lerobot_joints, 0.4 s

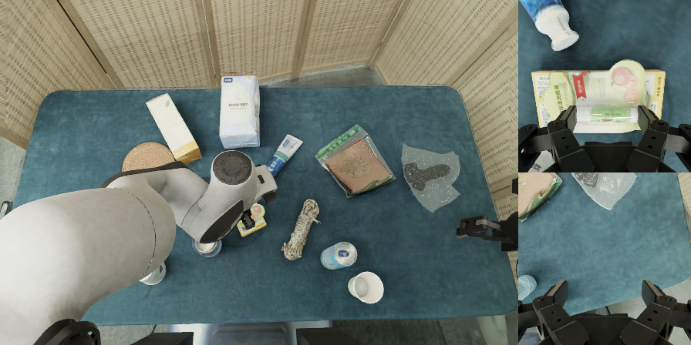R joints 21 -44 -59 -149 -40 116 -36, 298 -506 240, 0 1 -100, -32 -95 -1, 85. L joints -14 20 -15 -138 13 157 -19, 420 -3 39, 0 0 -100, -92 -40 0, 68. Camera 230 -35 876, 33 -2 -94, -3 -100 2
{"right_j1.pos": 20.9, "right_j2.pos": -43.5, "right_j3.pos": -59.0, "right_j4.pos": -148.7, "right_j5.pos": -40.4, "right_j6.pos": 115.9, "right_j7.pos": -35.7, "right_grip.pos": 100, "left_j1.pos": -13.9, "left_j2.pos": 20.2, "left_j3.pos": -15.1, "left_j4.pos": -138.4, "left_j5.pos": 13.0, "left_j6.pos": 157.5, "left_j7.pos": -18.9, "left_grip.pos": 80}

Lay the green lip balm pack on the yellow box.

{"right_j1.pos": 20.9, "right_j2.pos": -43.5, "right_j3.pos": -59.0, "right_j4.pos": -148.7, "right_j5.pos": -40.4, "right_j6.pos": 115.9, "right_j7.pos": -35.7, "right_grip.pos": 100, "left_j1.pos": -14.4, "left_j2.pos": 20.3, "left_j3.pos": -14.7, "left_j4.pos": -138.1, "left_j5.pos": 13.5, "left_j6.pos": 157.1, "left_j7.pos": -19.5, "left_grip.pos": 100}
